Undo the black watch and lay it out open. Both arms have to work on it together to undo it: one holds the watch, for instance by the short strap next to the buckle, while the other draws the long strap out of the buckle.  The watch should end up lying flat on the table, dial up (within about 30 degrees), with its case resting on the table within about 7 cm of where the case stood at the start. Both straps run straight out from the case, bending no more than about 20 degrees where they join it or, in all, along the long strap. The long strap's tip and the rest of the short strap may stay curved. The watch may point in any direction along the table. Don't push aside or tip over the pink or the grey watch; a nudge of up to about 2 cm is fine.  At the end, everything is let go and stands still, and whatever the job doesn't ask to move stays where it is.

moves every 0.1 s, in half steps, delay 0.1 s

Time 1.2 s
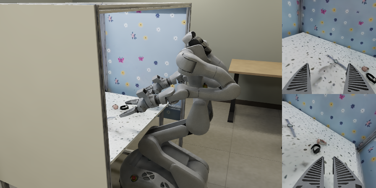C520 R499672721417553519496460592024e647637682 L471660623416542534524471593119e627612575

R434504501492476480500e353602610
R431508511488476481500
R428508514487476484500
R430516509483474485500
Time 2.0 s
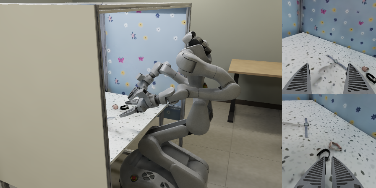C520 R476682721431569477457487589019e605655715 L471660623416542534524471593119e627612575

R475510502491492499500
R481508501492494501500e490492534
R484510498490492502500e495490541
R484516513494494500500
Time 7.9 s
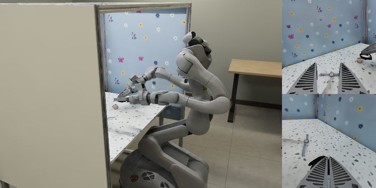C520 R457674713420548465453485587002e600655715 L463650645421525556561529573069e601623548

R486454482503494524498 L484476545476524525489
R487454484506494526498 L483474544476524525493
R486456482506492526498 L483474544476526525490
R484454483507492527498 L483476544476526525494
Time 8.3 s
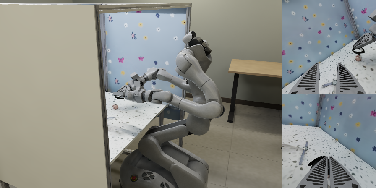C520 R453665710414535462452472583002e603655712 L460646653427523565566551556054e588626542

R482454483507492527498 L482476542476524525492
R482452483508492529498 L482476542476524525495
R482452482508492529498 L482474540474524526492
R483452479508490529498 L482474540474524526495
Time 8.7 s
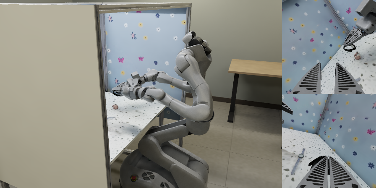C520 R449655707411519460455458579002e604655711 L456642661435524572564569535043e572626537

R482450477510490530498 L484474539476524525493
R481446480513490531498 L483476537476524525500
R482448482515490531498 L483476537474524526494
R480448482517490530498 L481476538474524526500
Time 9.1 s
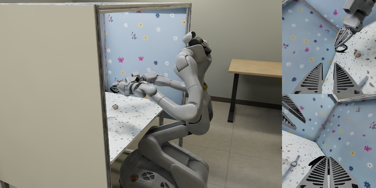C520 R446646702411504454460443572002e601655713 L453639668443527578555582512034e556622535

R480446482518490529498 L480474536475524528495
R481444484518490529498 L482476535475524528500
R481442486520490528498 L484476535474524526500
R481442486522490528498 L484476535474524526500
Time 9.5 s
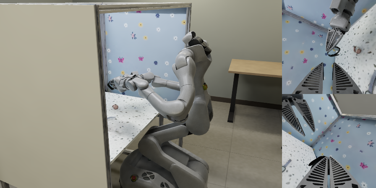C520 R442636698415493448469427561002e593654717 L450635675452532581541591489029e539616534

R481442486524490527498 L483474533474524526500
R481442486524490527498 L482474531474522526500
R485442489523490525498 L482474529476520525495
R488450492521492520498 L484476524479518522495
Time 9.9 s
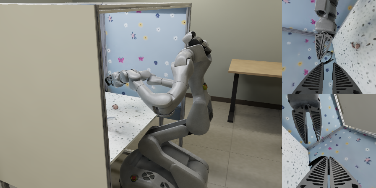C520 R439626695421487440479414546002e585652722 L448632681459539582523592467027e525606536

R490458496519496514498 L483476518483514518500
R493474499510498509498 L489480511491508510500
R497478497509498507498 L493484509492506507500e480500510
R497482497509498507498 L497492510492508507500e481506512
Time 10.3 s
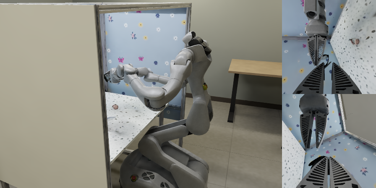C520 R438620694423488437484409537002e579650725 L446630684461544581513590458024e517600538

R497478497509498507498 L493486509493508509500
R497482499509498505498 L492490507494506507500
R497484499508498503498 L491490506494504507500
R497486499508498503498 L493492505494504507500
